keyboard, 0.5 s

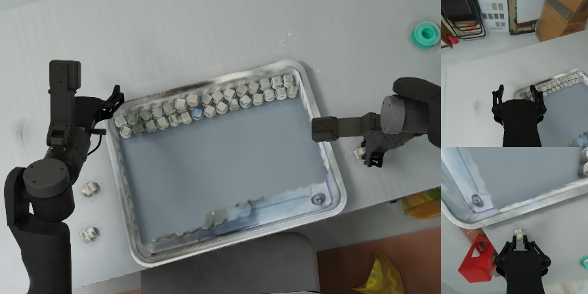R 297 1091 240, -1 100 0, 2 0 100, 18. L -225 933 319, 7 60 80, 100 1 -9, 72. Camera 1134, 0 98 22, 100 0 0

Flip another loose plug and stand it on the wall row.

R> d7 r1 w6 i2 e4 j20 x18
